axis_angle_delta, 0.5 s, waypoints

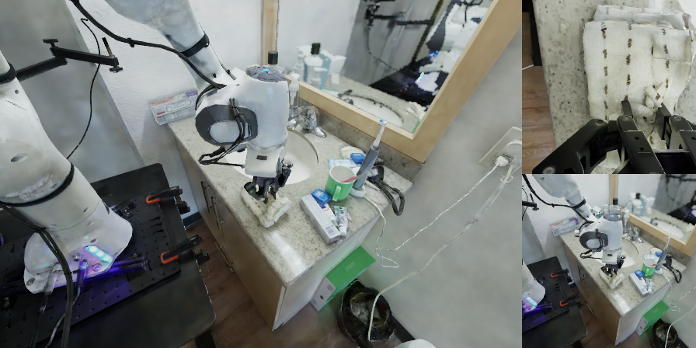R 431 -121 40, 6 -2 -100, 100 5 6, 26. Camera 207 -445 518, 37 61 -70, 86 -51 1

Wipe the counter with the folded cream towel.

position: -5.5 9.8 -1.5; rotation: 0.19 0.98 0.05 3.4
